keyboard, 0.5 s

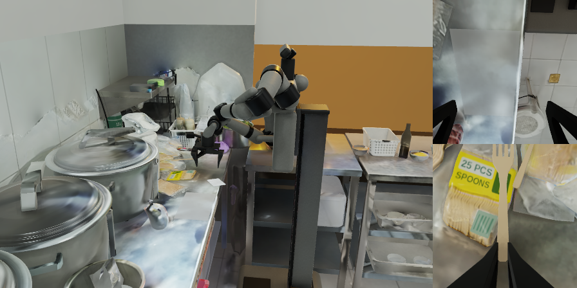R -108 751 1855, -53 84 -11, -20 -1 98, 9. L -38 665 1560, -2 100 -2, 99 1 -12, 89. Camera 833, 0 34 94, 100 0 0

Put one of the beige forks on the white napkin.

R> d40 f2 s22 i1 q11 x3 L> x1
